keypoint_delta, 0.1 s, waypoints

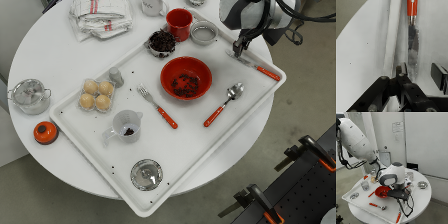R 246 773 629, -1 100 0, -62 -1 -78, 37. Camera 828, 0 89 46, 100 0 0

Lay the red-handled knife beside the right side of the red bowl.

R501514496499499497507500502
